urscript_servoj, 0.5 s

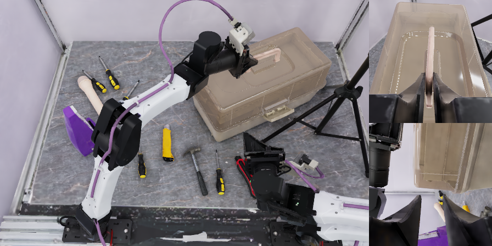R joints 71 47 16 12 73 97, 217 -133 197, 99 -4 -10, -10 -18 -98, 31. L joints -40 125 107 9 23 1, 453 -157 256, 45 -88 -14, -89 -46 5, 8. Camera -169 17 962, 50 3 -87, 2 -100 -3
servoj([1.2449, 0.8167, 0.2879, 0.2012, 1.2771, 1.6935]) # right
rq_move(166) # right
servoj([-0.6929, 2.1740, 1.8677, 0.1585, 0.4037, 0.0146]) # left
rq_move(231) # left

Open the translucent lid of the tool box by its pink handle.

rq_move(163) # right
servoj([-0.7475, 2.0904, 1.7259, 0.2427, -0.0067, -0.0342]) # left
rq_move(255) # left
